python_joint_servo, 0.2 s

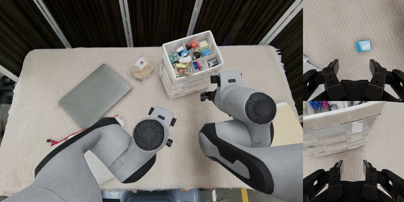R joints -8 4 8 -150 -13 182 -40, 539 -227 160, 46 1 -89, 11 -99 4, 40. L joints 8 1 -41 -154 10 164 -62, 373 -4 112, 15 -6 -99, -43 -90 -1, 61. Camera 260 8 831, 34 1 -94, 3 -100 0
right.servo_j([-0.138, 0.071, 0.137, -2.625, -0.219, 3.180, -0.691])
right.gripper.move(0.040)
left.servo_j([0.132, 0.020, -0.711, -2.689, 0.175, 2.856, -1.091])
left.gripper.move(0.061)

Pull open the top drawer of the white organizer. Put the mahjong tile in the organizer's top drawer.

right.servo_j([-0.555, 0.142, 0.557, -2.622, -0.217, 3.255, -0.807])
left.servo_j([0.101, 0.111, -0.672, -2.642, 0.387, 2.869, -1.331])
